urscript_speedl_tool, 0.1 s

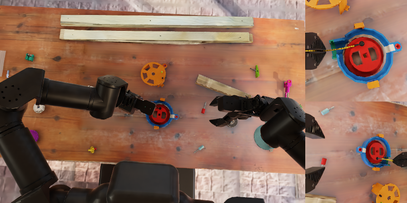R 244 997 183, -42 91 3, 7 0 100, 59. L -60 1090 243, 21 96 18, -40 25 -88, 3. Camera 1122, 0 97 23, 100 0 0

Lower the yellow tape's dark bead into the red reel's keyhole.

speedl(in_tool([0.000, 0.000, 0.000, 0.00, 0.00, 0.00]), a=5) # right
rq_move(112) # right
speedl(in_tool([0.000, 0.000, 0.000, -0.03, 0.04, -0.24]), a=5) # left
rq_move(255) # left
